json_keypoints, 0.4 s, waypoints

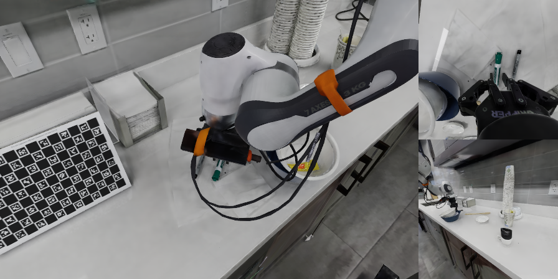R 591 294 27, 6 -10 -99, 82 57 -1, 32. Camera 262 607 590, 52 -43 -74, -62 -79 2
{"arm": {"points": [583.6, 306.9, 146.3, 569.7, 279.4, 27.5, 612.2, 309.2, 26.9]}}

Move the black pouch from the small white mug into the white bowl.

{"arm": {"points": [581.3, 288.3, 220.4, 565.1, 263.7, 101.0, 609.5, 293.9, 100.8]}}
